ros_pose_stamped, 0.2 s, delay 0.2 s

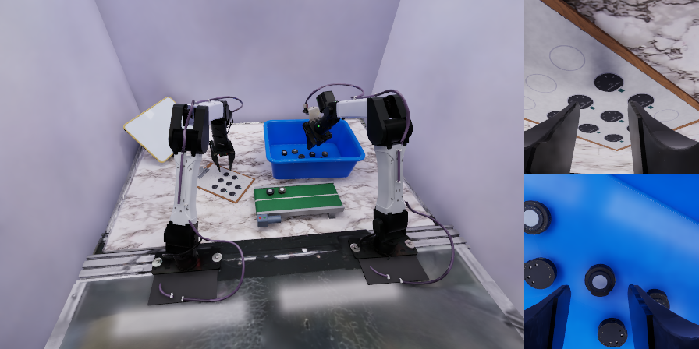R 487 -190 62, 51 24 -83, 43 -90 1, 46. L 389 201 40, -2 1 -100, 19 -98 -1, 39. Camera -386 112 710, 73 -6 -68, -8 -100 0
right_pose: {position: {x: 0.4868, y: -0.1898, z: 0.0618}, orientation: {x: -0.932, y: -0.213, z: -0.287, w: 0.063}}
right_gripper: {position: 0.0464}
left_pose: {position: {x: 0.3886, y: 0.2013, z: 0.0404}, orientation: {x: -0.995, y: -0.095, z: 0.008, w: 0.004}}
left_gripper: {position: 0.0394}

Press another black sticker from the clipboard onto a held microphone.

right_pose: {position: {x: 0.4870, y: -0.1892, z: 0.0547}, orientation: {x: -0.932, y: -0.213, z: -0.284, w: 0.068}}
right_gripper: {position: 0.0457}
left_pose: {position: {x: 0.3883, y: 0.2014, z: 0.0404}, orientation: {x: -0.995, y: -0.095, z: 0.008, w: 0.004}}
left_gripper: {position: 0.0397}
